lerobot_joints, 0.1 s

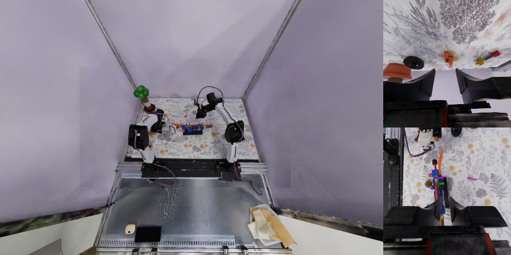R joints 19 117 109 -59 -52 -52, 387 -45 190, -2 83 -56, 99 -5 -11, 24. L joints -7 102 70 -56 -15 90, 330 346 65, 6 25 -97, -99 12 -3, 57. Camera -175 -4 972, 50 0 -87, 1 -100 0
{"right_j1.pos": 19.4, "right_j2.pos": 116.8, "right_j3.pos": 109.2, "right_j4.pos": -58.7, "right_j5.pos": -51.9, "right_j6.pos": -52.2, "right_grip.pos": 27, "left_j1.pos": -7.2, "left_j2.pos": 102.2, "left_j3.pos": 70.0, "left_j4.pos": -56.3, "left_j5.pos": -14.7, "left_j6.pos": 89.8, "left_grip.pos": 65}

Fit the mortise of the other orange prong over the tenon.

{"right_j1.pos": 19.4, "right_j2.pos": 116.8, "right_j3.pos": 109.2, "right_j4.pos": -58.7, "right_j5.pos": -51.9, "right_j6.pos": -52.2, "right_grip.pos": 26, "left_j1.pos": -6.8, "left_j2.pos": 101.9, "left_j3.pos": 68.1, "left_j4.pos": -56.0, "left_j5.pos": -17.9, "left_j6.pos": 89.7, "left_grip.pos": 66}
